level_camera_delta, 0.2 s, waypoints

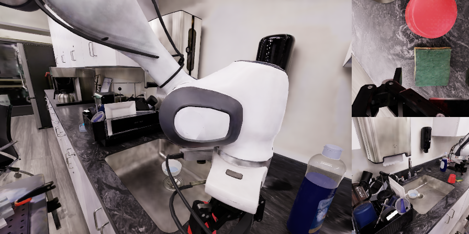R 110 329 216, -2 100 0, 97 2 25, 83. Camera 420, 1 29 96, 100 -4 0

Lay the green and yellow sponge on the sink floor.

R514531483500497498499
